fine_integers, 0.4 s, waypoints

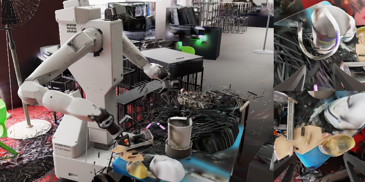R 393 -498 644, 42 41 -81, 71 -70 1, 89. L 554 -129 741, 46 -54 -70, -70 -71 9, 49. Camera 889 -1653 1381, -33 88 -34, 94 35 0
39307,-49772,64373,-25688,-10840,-8403,8936,55440,-12867,74113,24259,-9362,9520,4882

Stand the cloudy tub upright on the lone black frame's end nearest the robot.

39307,-49772,64373,-25694,-10789,-8487,8926,56590,-18840,74113,24484,-10309,8616,4942
